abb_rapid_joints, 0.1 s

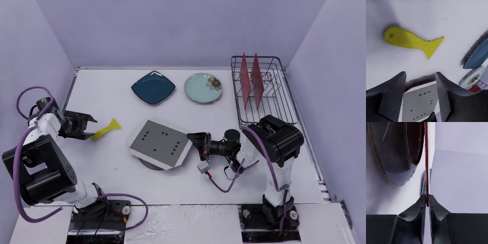R joints 31 116 24 78 -49 -101, 280 -10 65, 15 97 -16, 2 16 99, 3. L joints 30 85 53 -35 18 -53, 302 394 90, 48 -8 -87, 86 -15 49, 44. Camera -129 14 855, 52 1 -85, 3 -100 1
T_ROB_R: MoveAbsJ [30.9,116.4,23.7,78.4,-48.7,-101.2], vmax, fine, tool0;
T_ROB_R: g_MoveTo 2.8;
T_ROB_L: MoveAbsJ [30.1,84.7,52.8,-34.8,18.5,-53.4], vmax, fine, tool0;
T_ROB_L: g_MoveTo 44.0;

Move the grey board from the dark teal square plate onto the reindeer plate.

T_ROB_R: MoveAbsJ [30.9,116.4,23.7,78.5,-48.8,-101.2], vmax, fine, tool0;
T_ROB_R: g_MoveTo 41.6;
T_ROB_L: g_MoveTo 44.3;
